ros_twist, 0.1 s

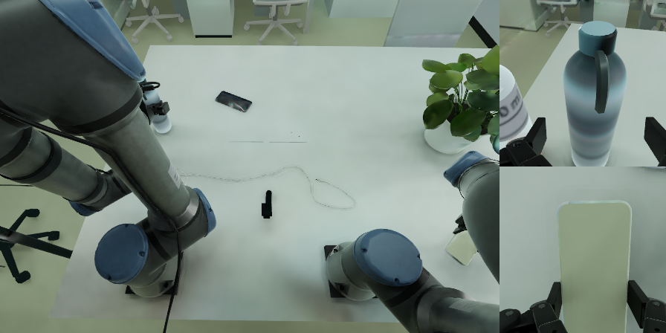R 75 -597 68, 0 1 -100, -75 -66 0, 61. L 485 356 168, 85 17 -50, 20 -98 1, 87. Camera -108 -1 761, 51 2 -86, 1 -100 -1

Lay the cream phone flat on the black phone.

right_twist: {linear: {x: 0.122, y: 0.129, z: 0.085}, angular: {x: -0.01, y: -0.01, z: -0.22}}
right_gripper: {position: 0.020}
left_twist: {linear: {x: -0.088, y: -0.011, z: 0.101}, angular: {x: -0.02, y: 0.20, z: -0.20}}
left_gripper: {position: 0.088}
